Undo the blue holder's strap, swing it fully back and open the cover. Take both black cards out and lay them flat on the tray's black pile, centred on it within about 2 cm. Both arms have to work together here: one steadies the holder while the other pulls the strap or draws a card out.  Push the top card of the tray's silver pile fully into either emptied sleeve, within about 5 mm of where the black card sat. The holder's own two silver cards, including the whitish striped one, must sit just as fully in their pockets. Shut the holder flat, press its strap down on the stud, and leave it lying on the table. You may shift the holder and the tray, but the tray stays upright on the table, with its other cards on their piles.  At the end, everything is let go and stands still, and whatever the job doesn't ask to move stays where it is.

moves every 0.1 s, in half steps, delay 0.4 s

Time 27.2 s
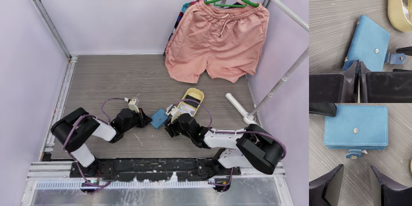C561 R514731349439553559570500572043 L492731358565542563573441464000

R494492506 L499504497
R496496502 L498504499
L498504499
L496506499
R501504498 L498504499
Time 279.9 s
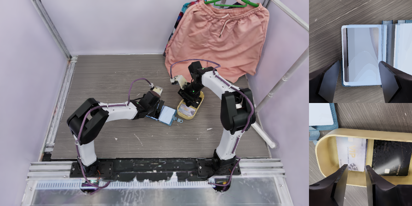C561 R542725377465594506549512586030 L494735372526576559591501459062

L497510493
L498510492
L497510493
L497510493
L497510493
L498510492
L497510493
L497510493
L499502494
L499496497
L492494502496506502500
L484492506496508502500
L476492511497514501500
L469492511497520501500
L471492507498520503500
L469492503501526506500
L467492502503534507500
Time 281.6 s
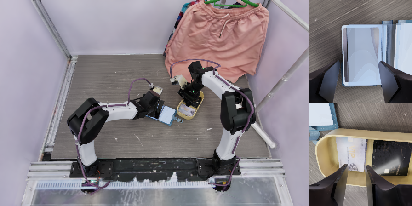C561 R542725377465594507549512586030 L494736373527577559591500459061

L464492500503540507500
L462492499503544507500
L465492498504538505500
L468492498506536506500
L469492499506536506500
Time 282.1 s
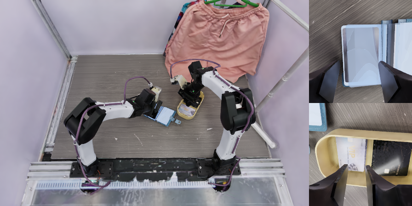C561 R542725377465594507549512586030 L492736372535578552585497447061

L472492498506532506500
L472492498506528506500
L477492499506520506500
L478492500504514505500
L477492502504508505500
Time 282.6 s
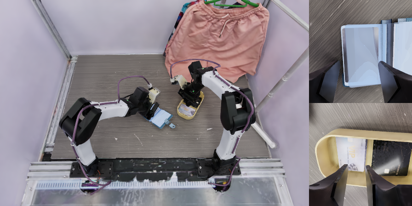C561 R542725377465594507549512586030 L489736371545578544572497431060

L477492502504506505500
L479492503504504505500
L481492504504502505500
L487492506
L491494506
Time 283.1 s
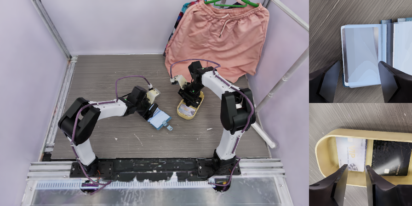C561 R542725377465594507549512586030 L489736371549577540566497425060

L497494508
L500494507
L500494507
L500494507
L502494508
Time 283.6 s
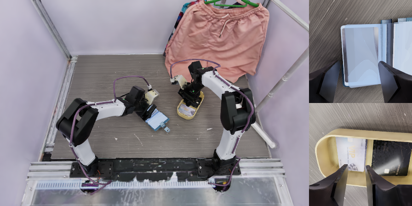C561 R542725377465594507549512586030 L486736370549578538563498423060

L502494508
L503494507
L503494507
L503494507
L503494507
L503494507503498499514
L503494507503498499514
L504494505504500498512
L512496501
L512496501501504496500
L512496501501504496500
L512496501
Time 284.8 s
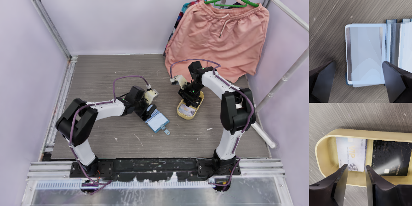C561 R542725377465594507549512586030 L485736370546579541565501424073

L509496501
L509496501
L506476499
L504458498
L501438496
L502420497
L506420502504502493500
L505432503503502495500
L504458501
